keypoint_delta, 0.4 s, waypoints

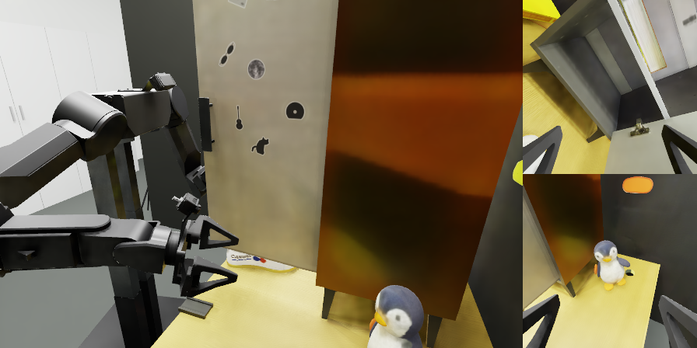R -54 315 428, 97 22 6, 6 2 -100, 99. L 63 369 893, 92 19 -33, -2 -85 -53, 99. Base. Camera 653, 0 34 94, 100 0 0

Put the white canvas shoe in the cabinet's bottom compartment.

R534510523499505503499499494 L463514496496521483502504521 B500500501
